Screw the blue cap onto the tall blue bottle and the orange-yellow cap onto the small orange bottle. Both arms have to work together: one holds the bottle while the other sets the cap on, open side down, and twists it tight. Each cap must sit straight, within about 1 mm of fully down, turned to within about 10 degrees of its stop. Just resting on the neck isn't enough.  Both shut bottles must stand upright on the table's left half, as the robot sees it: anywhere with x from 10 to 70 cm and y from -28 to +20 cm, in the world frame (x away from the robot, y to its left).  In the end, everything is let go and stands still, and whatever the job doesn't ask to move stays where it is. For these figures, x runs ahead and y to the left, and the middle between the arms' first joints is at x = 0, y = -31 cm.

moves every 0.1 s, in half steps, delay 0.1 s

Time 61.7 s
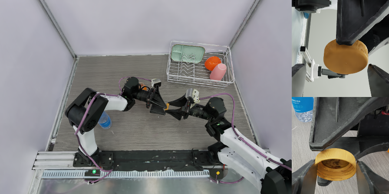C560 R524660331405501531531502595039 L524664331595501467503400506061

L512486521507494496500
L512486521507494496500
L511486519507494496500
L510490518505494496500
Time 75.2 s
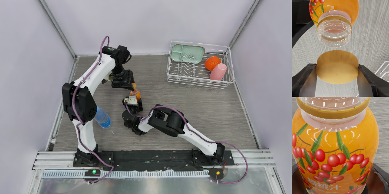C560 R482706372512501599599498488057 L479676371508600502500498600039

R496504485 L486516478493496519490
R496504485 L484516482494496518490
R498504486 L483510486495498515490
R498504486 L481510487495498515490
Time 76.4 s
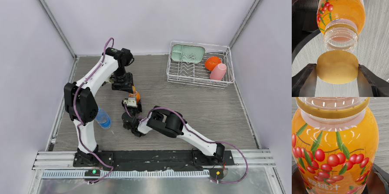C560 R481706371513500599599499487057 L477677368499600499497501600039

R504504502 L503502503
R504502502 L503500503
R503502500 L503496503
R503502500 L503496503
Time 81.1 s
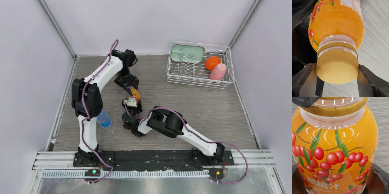C560 R481706370513500599599499487057 L479686370501600503566497575039

L497512497495522504490
L497512497495514504504
L497512500495510504500
L499512498495508504490
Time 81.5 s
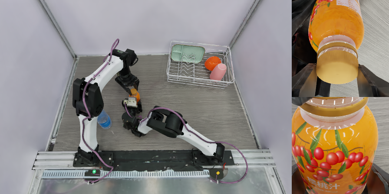C560 R481706370513500599599499487057 L479686371502600503573497569039

L499510498495506504490
L497510497
L497508497497500503504
L499508498
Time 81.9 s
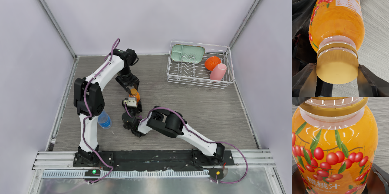C560 R481706370513500599599499487057 L479686371501600502575498566039

L499508498497498503490
L499508498
L499508498
L499508498498498501504
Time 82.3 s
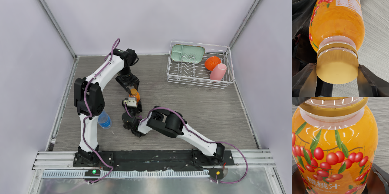C560 R481706370513500599599499487057 L479686371501600502575498566039

L499508498
L499508498498498501490
L499508498500516503490
L499508498500532503490
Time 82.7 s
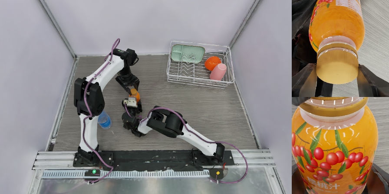C560 R481706370513500599599499487057 L479686371501600502576498565039

L500508500500548503504
L500508500500554503500
L502506499498558504490
L502504499500560503490
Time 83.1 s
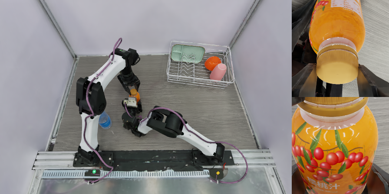C560 R481706370513500599599499487057 L480687371500600502589499546039

L502502499498560501490
L500500497498560501504
L500500497498562501500
L502500499498564501490
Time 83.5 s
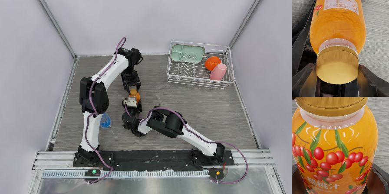C560 R481706370513500599599499487057 L480687371500600502598500520039

L502500496498564501490
L503500497500564500490
L500500497500546500504
L500502497499530498500
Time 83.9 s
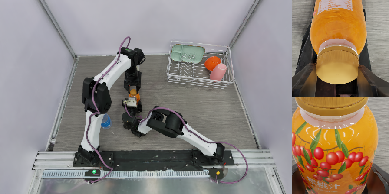C560 R481706370513500599599499487057 L481687371500600502600500495039

L499502498499516498490
L499502498497508500490
hold
L499500498497504500504
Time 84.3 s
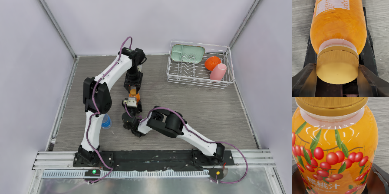C560 R481706370513500599599499487057 L481687371500600503599500486039

hold
L499502498499502498490
L500500497499518498490
L502500499499534498490
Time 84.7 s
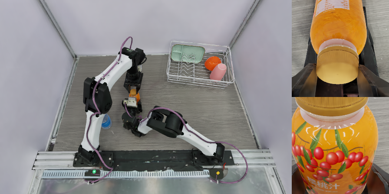C560 R481706370513500599599499487057 L481687371500600502599500485039

L503502497497550500504
L503502497498558501500
L502500496498560501490
L502500496500562500490
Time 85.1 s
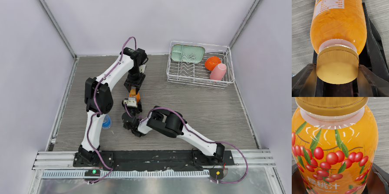C560 R481706370513500599599499487057 L482687371500600502592501462039

L502502496498562501490
L502500496498562501504
L502502496498562501500
L500502494497562500490
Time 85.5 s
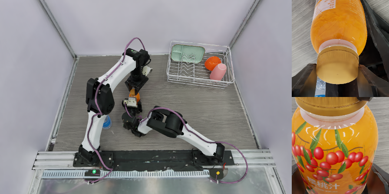C560 R481706370513500599599499487057 L482687371500600502577502437039

L500502494499564498490
L499502493499564498490
L498500491497566500504
L496500493498566501500
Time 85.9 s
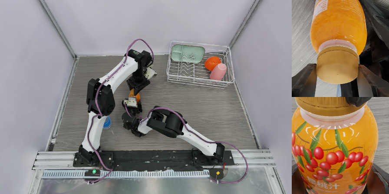C560 R481706370513500599599499487057 L483687371500600502557502418039

L496500493498568501490
L495500491498568501490
L496500493500568500490
L498500494500572500490
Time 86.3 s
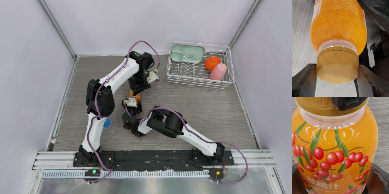C560 R481706370513500599599499487057 L483687370500600502535502406039

L498500494500578500490
L498500494498578501490
L499498493499576498490
L500498494499574498504
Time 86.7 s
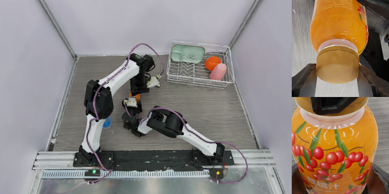C560 R481706370513500599599499487057 L483687370499600502506502400039

L500496494499578498500
L499496493499580498490
L502496493497562497490
L505494493499544496490
